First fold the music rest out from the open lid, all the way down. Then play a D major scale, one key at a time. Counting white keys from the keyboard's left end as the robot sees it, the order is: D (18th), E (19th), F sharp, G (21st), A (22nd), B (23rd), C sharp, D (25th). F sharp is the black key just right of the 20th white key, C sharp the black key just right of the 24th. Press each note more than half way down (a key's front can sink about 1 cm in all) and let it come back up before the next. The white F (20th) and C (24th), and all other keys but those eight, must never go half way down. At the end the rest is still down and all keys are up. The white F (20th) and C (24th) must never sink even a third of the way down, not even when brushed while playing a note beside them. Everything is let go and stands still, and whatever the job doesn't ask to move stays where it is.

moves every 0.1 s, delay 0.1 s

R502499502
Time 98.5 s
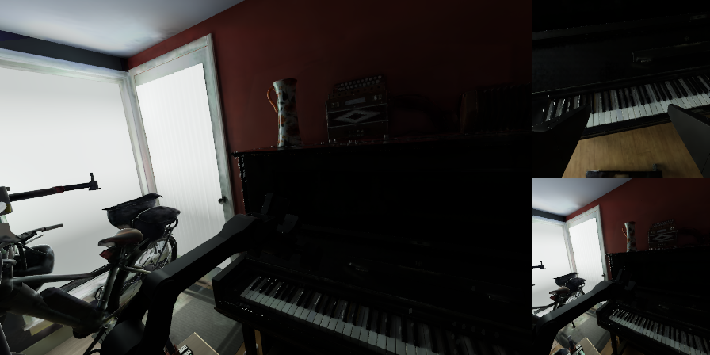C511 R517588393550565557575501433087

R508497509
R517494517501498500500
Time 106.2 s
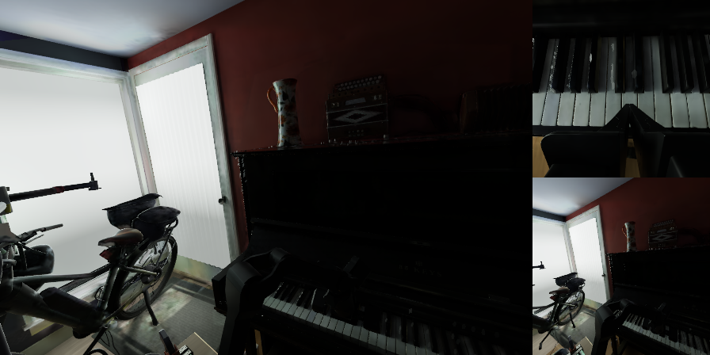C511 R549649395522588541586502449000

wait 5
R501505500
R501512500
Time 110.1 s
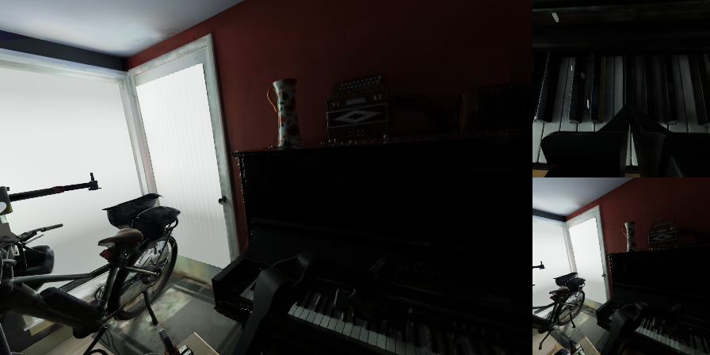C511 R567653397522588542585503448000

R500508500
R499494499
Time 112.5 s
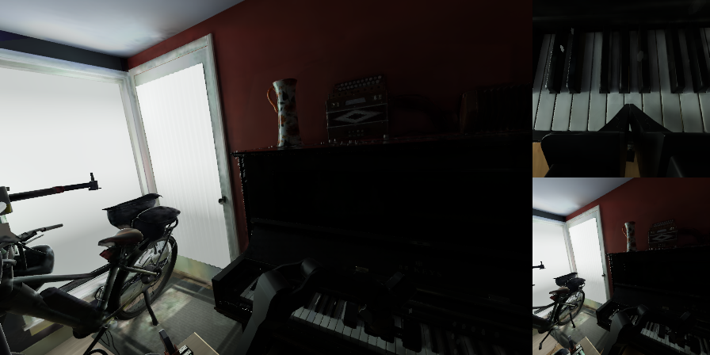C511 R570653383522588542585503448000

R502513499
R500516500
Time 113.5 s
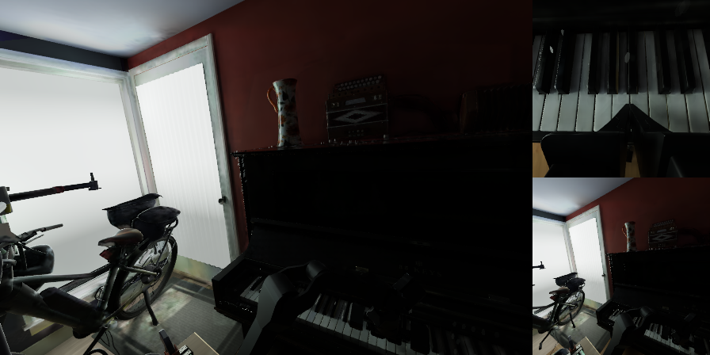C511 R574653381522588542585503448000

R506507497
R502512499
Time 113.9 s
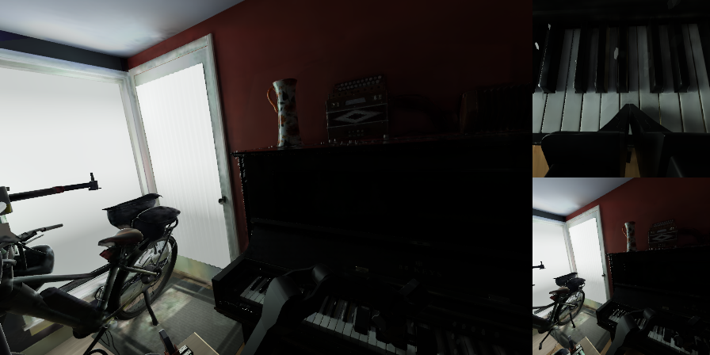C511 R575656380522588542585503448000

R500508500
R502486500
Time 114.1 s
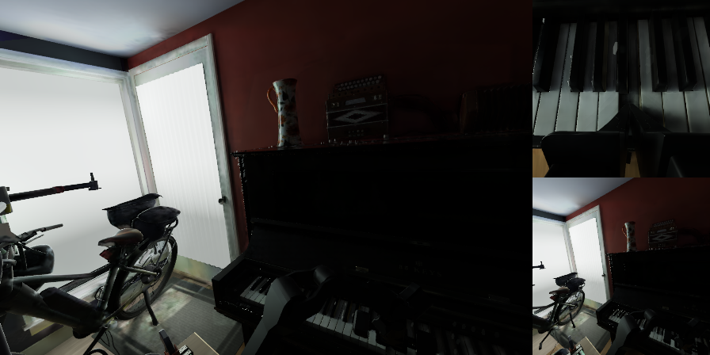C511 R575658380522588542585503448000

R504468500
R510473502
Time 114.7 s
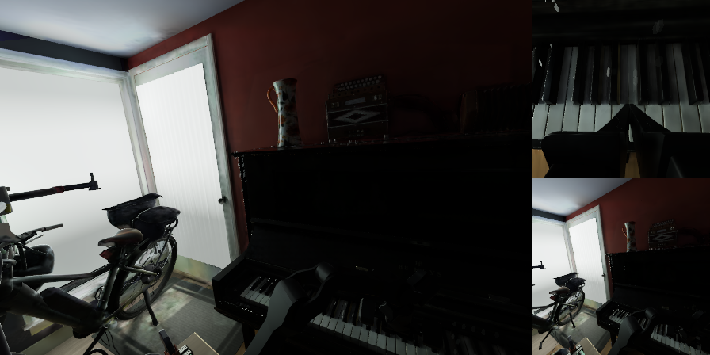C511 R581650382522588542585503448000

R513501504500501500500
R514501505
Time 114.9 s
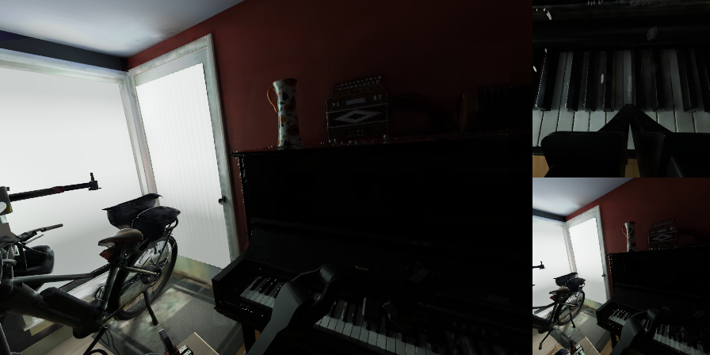C511 R584650383522588542585503448000

R513501504
R508507502
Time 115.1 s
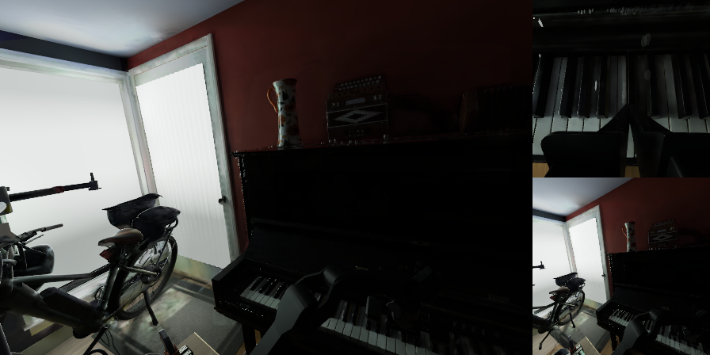C511 R587650384523588542585503448000

R503514501
R501516500
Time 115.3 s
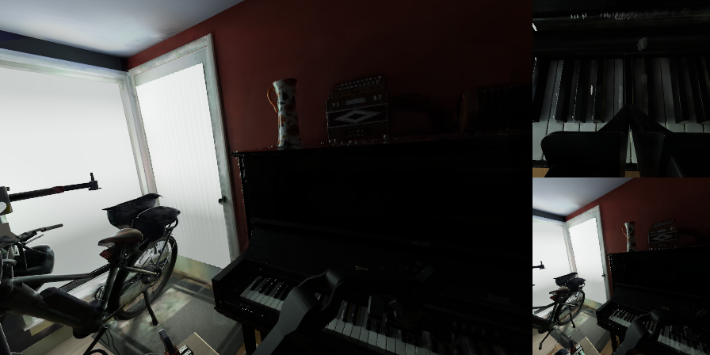C511 R588652385523588542585503448000

R501512500
R501508500
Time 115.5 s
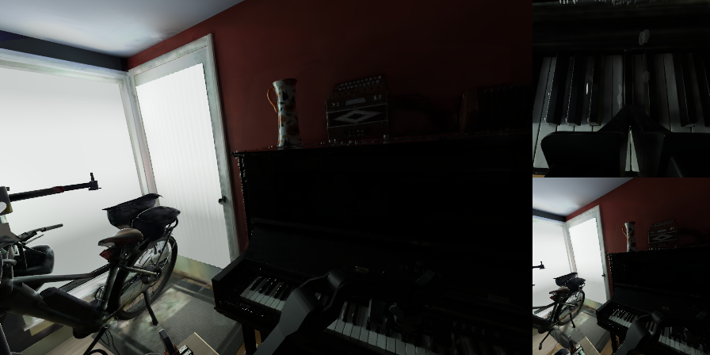C511 R588654385523588542585503448000

R500493499
R498480497
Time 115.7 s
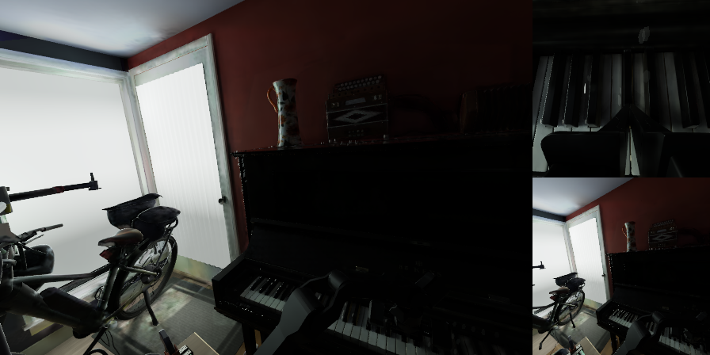C511 R588654385522588542585503448000

R498485492
R498497487500501500500
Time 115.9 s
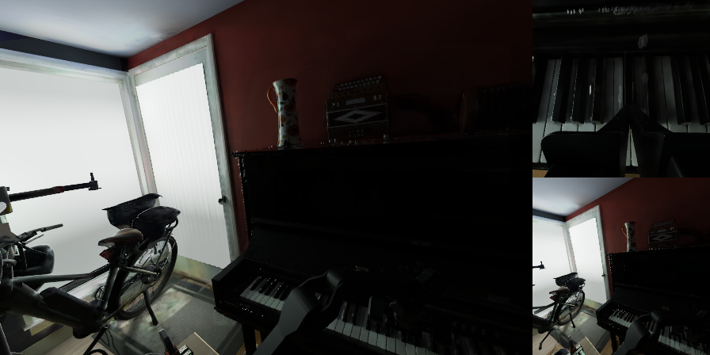C511 R587649384523588542585503448000

R498505485
R497504485500501500500
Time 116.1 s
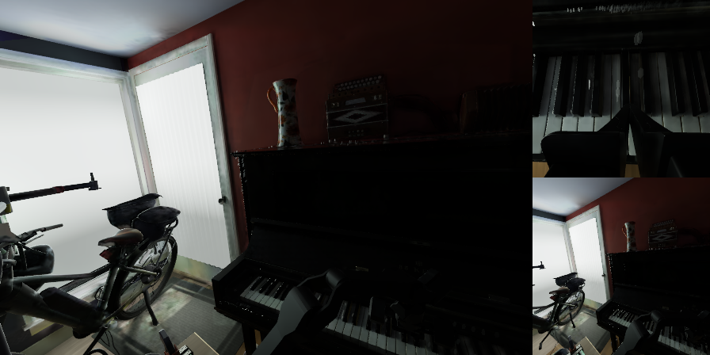C511 R587651381523588542585504447000

R497502485
R497502486
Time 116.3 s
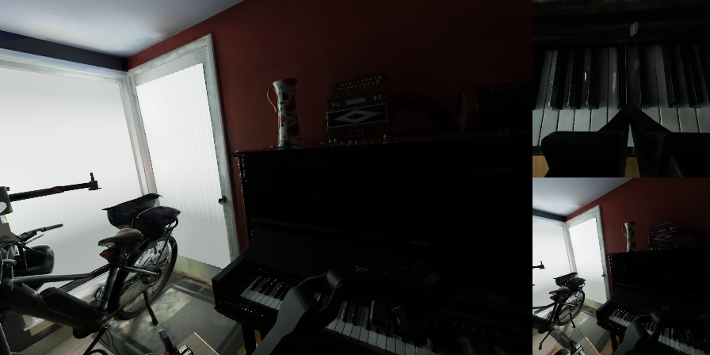C511 R586651378523588542584503446000

R497502487500501500500
R498508491
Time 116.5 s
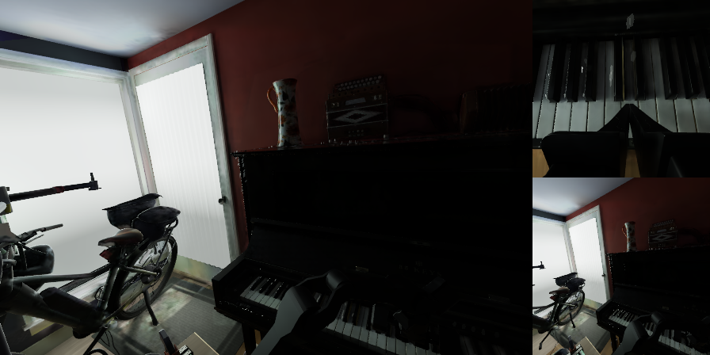C511 R586651375523588542584503446000

R499513496
R500516499
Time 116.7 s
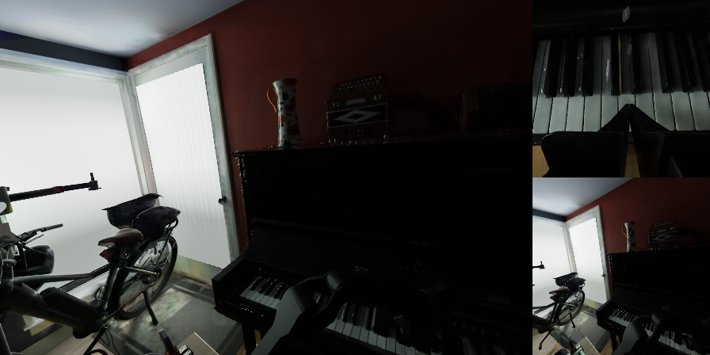C511 R586653374524588542584503445000

R500516499
R500511499
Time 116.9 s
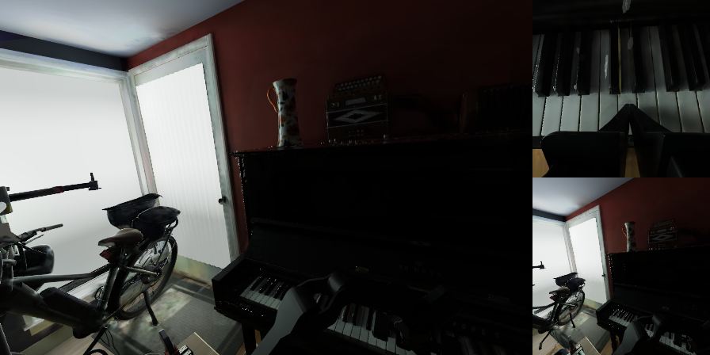C511 R586656374524588542584503445000

R499507500
R500505500
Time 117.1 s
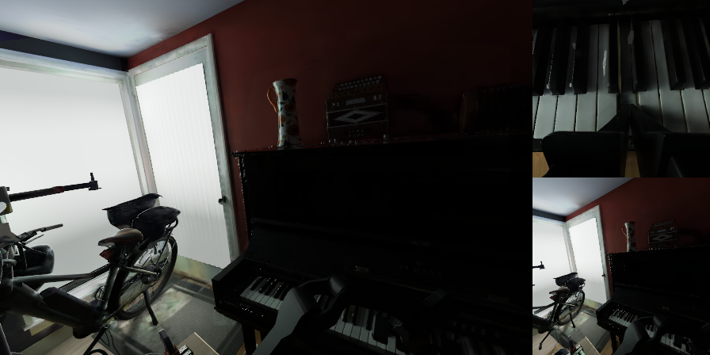C511 R586657374524588542584503445000

R499490499
R500473499
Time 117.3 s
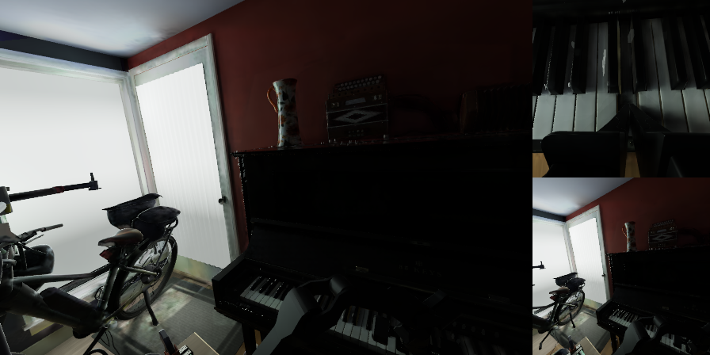C511 R586657374524588542584503445000

R497459497500500500540
R496454493500500500540
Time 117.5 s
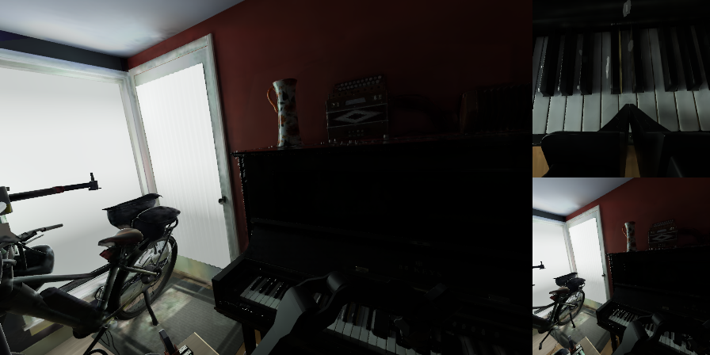C511 R585646374524588542584503445019

R492453488500500500540
R490453484500500500540
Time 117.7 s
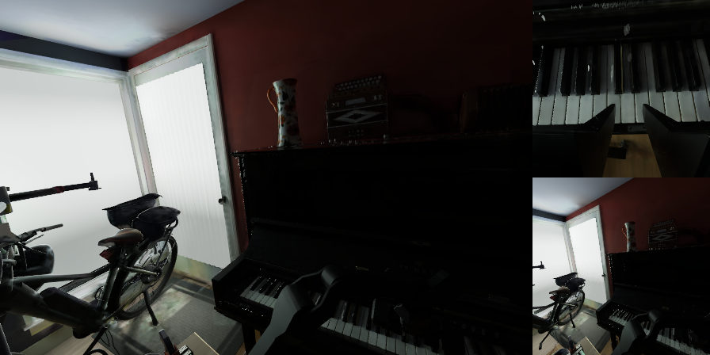C511 R584639372524588542584504445048

R489459483500500500538
R489465483500500500526
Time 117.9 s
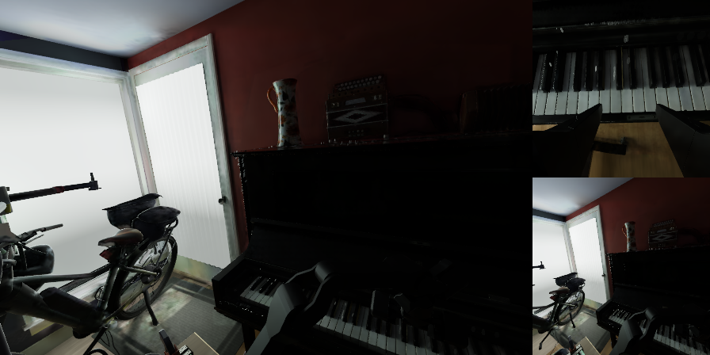C511 R582630368524588542584504445082

R492476487
R495484490
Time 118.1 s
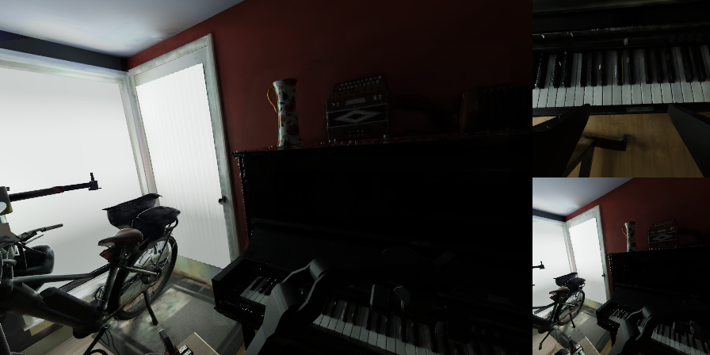C511 R581624365524588542583503445086

R497493495
R499497499
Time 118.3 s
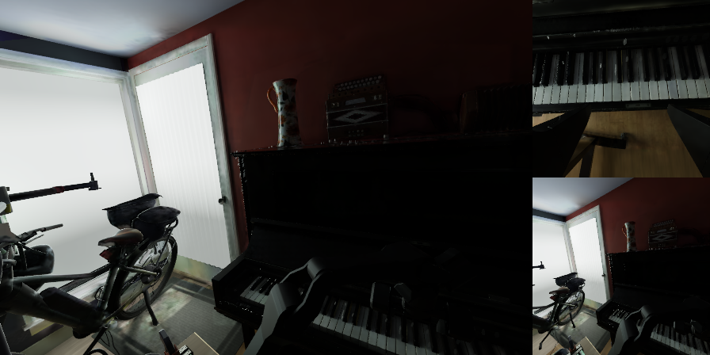C511 R580622364524588542583504445086

hold
hold
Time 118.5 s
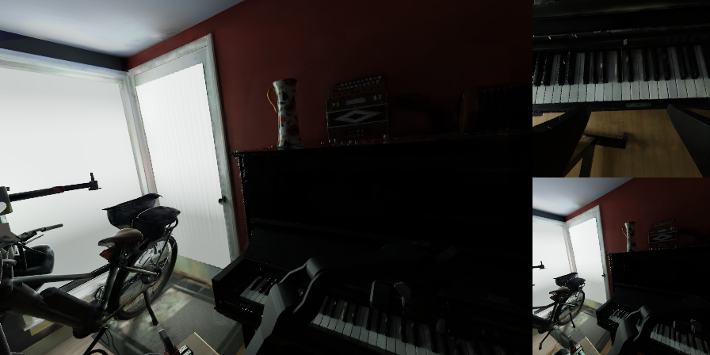C511 R580622364524588542583503445086

hold
hold
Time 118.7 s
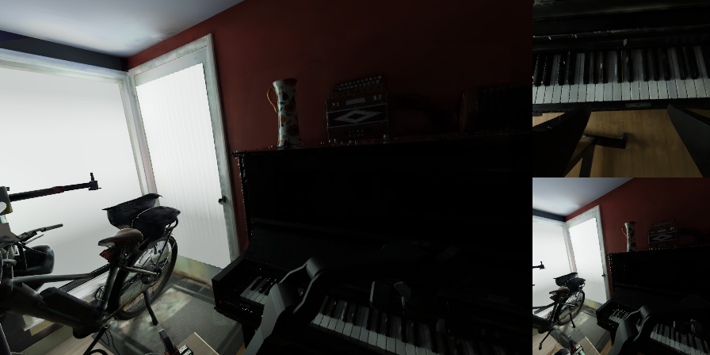C511 R580622364524588542583503445086

hold
hold
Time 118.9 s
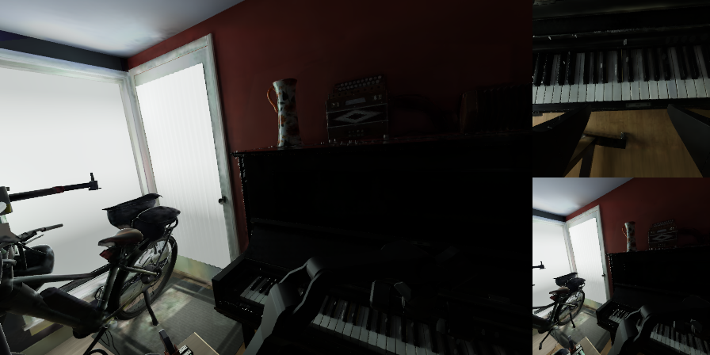C511 R580622364524588542584503445086

hold
hold
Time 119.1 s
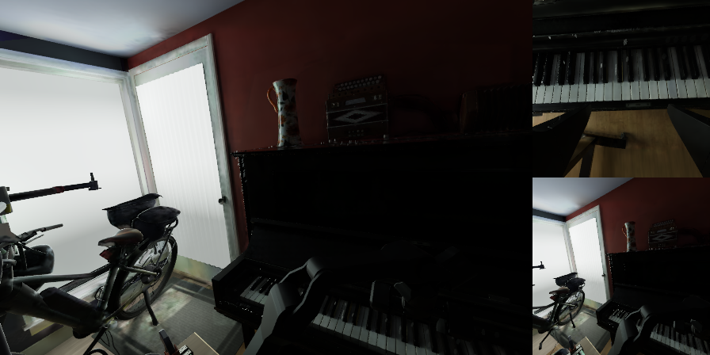C511 R580622364524588542584504445086

hold
hold
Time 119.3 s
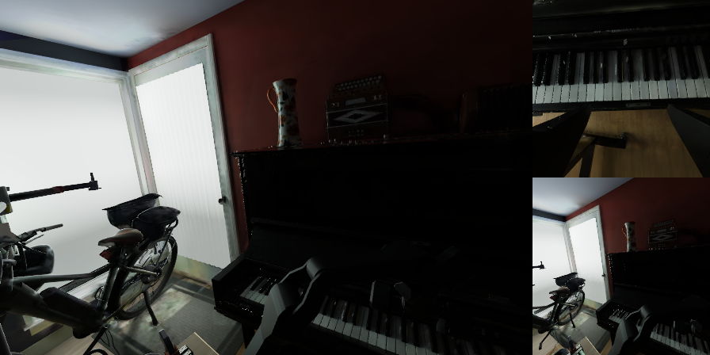C511 R580622364524588542584504445086

hold
hold
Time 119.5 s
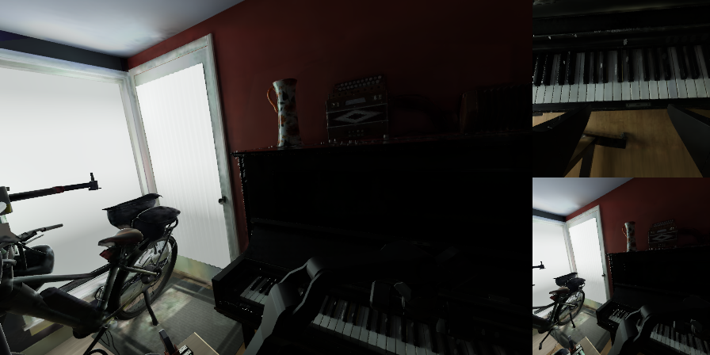C511 R580622364524588542584504445086

done
